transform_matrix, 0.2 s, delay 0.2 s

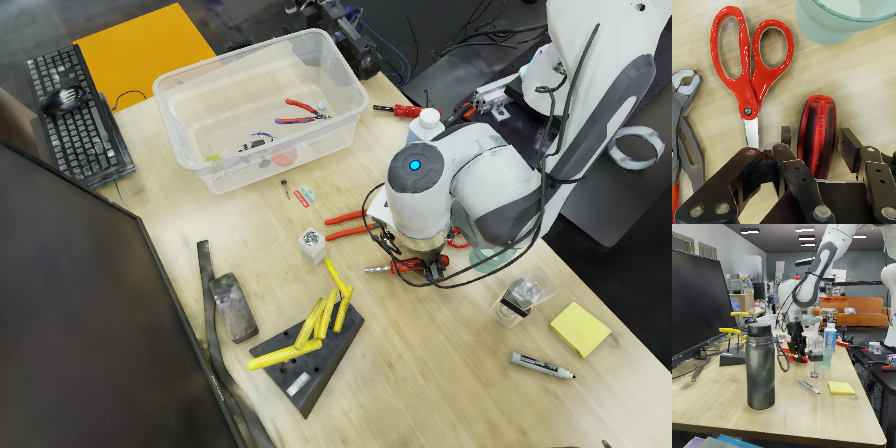R 486 81 21, -21 11 -97, 51 86 -1, 46. Camera 824 214 786, -30 -36 -88, -75 66 -2
matrix: -0.833 0.513 -0.208 0.486 0.500 0.858 0.115 0.081 0.237 -0.008 -0.971 0.021; gripper: 0.046

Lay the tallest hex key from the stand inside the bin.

matrix: -0.832 0.513 -0.212 0.484 0.501 0.858 0.114 0.081 0.240 -0.012 -0.971 0.022
